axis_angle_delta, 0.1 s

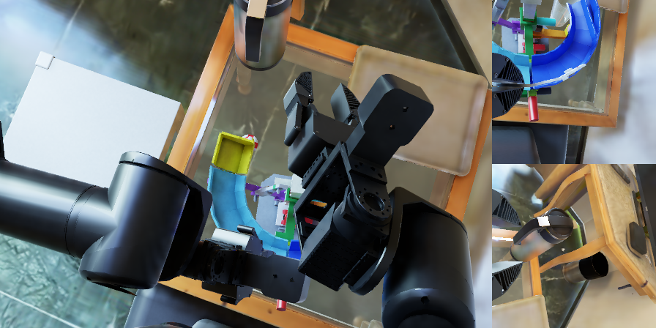R 401 -5 462, 75 24 -61, 5 -95 -32, 40. L 180 -18 264, 7 -44 -90, -100 -8 -4, 3. Camera 172 16 1086, 18 6 -98, 31 -95 0

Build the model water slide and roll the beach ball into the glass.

right position: 0.0 0.0 0.0; rotation: 0.72 0.55 -0.44 0.1; gripper: 4.0
left position: -0.2 -0.2 -0.5; rotation: 0.58 -0.30 -0.76 1.3; gripper: 0.0
